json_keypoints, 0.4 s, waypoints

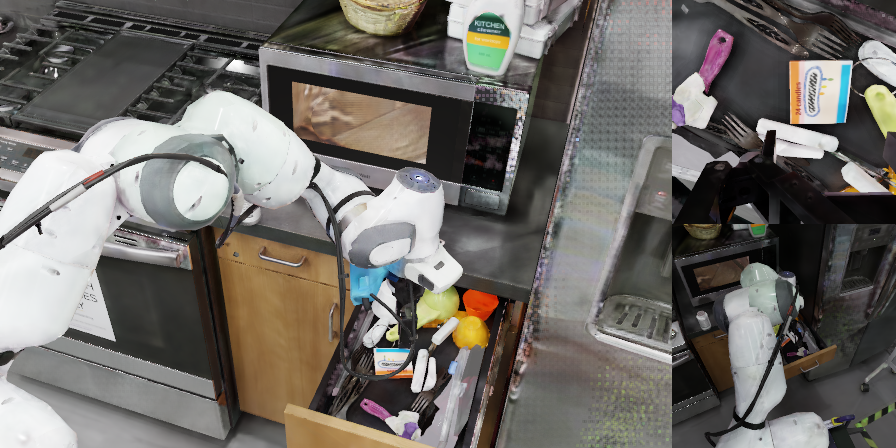R 625 -247 -21, 0 2 -100, 89 45 1, 80. Camera -221 -540 981, 68 34 -65, 45 -89 0
{"arm": {"points": [625.3, -249.2, 98.8, 580.8, -268.9, -21.6, 669.8, -224.1, -20.6]}}

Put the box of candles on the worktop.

{"arm": {"points": [634.3, -249.6, 90.1, 589.2, -271.7, -29.8, 677.8, -225.5, -30.0]}}
